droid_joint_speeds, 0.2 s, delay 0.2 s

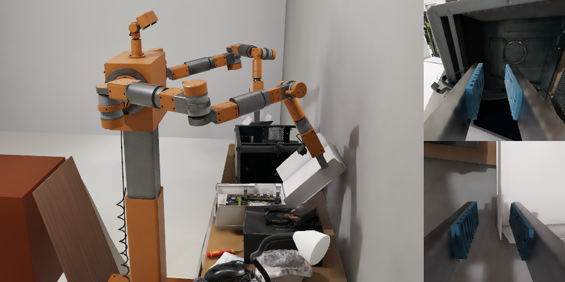R joints 4 55 6 -69 81 70 -151, 685 -331 275, 48 15 -87, -14 99 9, 32. L joints -11 62 2 -88 72 -76 -64, 468 162 254, 3 -33 -94, -7 94 -33, 22. Camera 473 -1775 862, -10 93 -34, 99 10 0

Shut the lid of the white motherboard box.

[0.01, 0.00, -0.01, -0.02, -0.02, 0.00, 0.04, 0.64, 0.00, 0.00, 0.00, 0.00, 0.00, 0.00, 0.00, 0.75]
